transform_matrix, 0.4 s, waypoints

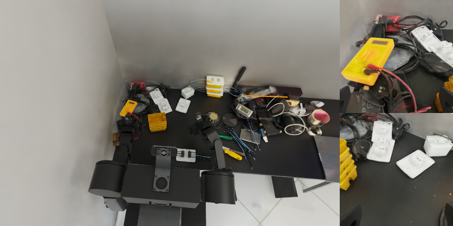R 456 -138 159, 74 47 -47, 57 -82 8, 89. L 443 233 143, 94 1 -35, 1 -100 0, 99. Camera -173 -35 1221, 53 3 -85, 7 -100 1
right matrix: 0.347 0.570 0.744 0.456 0.327 -0.818 0.474 -0.138 0.879 0.079 -0.470 0.159; gripper: 0.089
left matrix: 0.349 0.012 0.937 0.443 0.009 -1.000 0.010 0.233 0.937 0.004 -0.349 0.143; gripper: 0.099

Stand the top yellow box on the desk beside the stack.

right matrix: 0.219 0.870 0.442 0.473 0.550 -0.484 0.681 -0.075 0.806 0.094 -0.584 0.168; gripper: 0.090
